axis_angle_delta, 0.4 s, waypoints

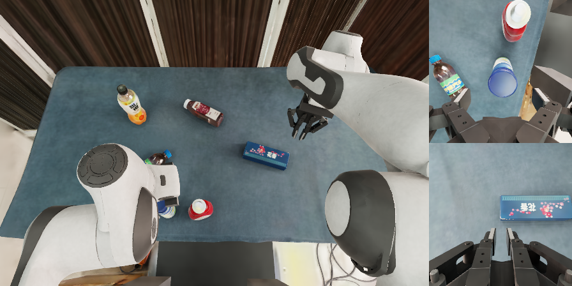R 563 -311 121, -43 13 -89, 31 95 0, 16. L 321 136 212, 2 1 -100, -98 -18 -2, 85. Camera 213 -26 863, 39 0 -92, 1 -100 0

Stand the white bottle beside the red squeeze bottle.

right position: 0.0 0.0 0.0; gripper: 1.6
left position: -0.2 -0.5 -6.2; rotation: -0.61 0.73 -0.30 0.9; gripper: 8.5
